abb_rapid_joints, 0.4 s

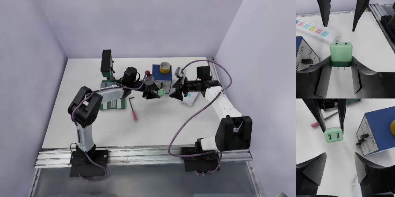R joints 3 78 58 -31 -57 -47, 307 -161 201, 30 85 -43, 94 -33 1, 62. L joints -34 112 69 23 63 19, 312 -85 169, -15 -98 -15, -99 15 -1, 41. Camera -184 -2 954, 51 -2 -86, -3 -100 1
T_ROB_R: MoveAbsJ [2.8,78.2,57.7,-31.3,-57.2,-46.8], vmax, fine, tool0;
T_ROB_R: g_MoveTo 61.8;
T_ROB_L: MoveAbsJ [-34.4,111.7,68.6,22.9,63.0,18.9], vmax, fine, tool0;
T_ROB_L: g_MoveTo 41.1;

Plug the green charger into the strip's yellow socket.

T_ROB_R: MoveAbsJ [4.1,84.2,61.8,-38.2,-64.2,-57.1], vmax, fine, tool0;
T_ROB_R: g_MoveTo 61.9;
T_ROB_L: MoveAbsJ [-33.8,112.6,69.0,22.9,64.8,18.6], vmax, fine, tool0;
T_ROB_L: g_MoveTo 0.0;
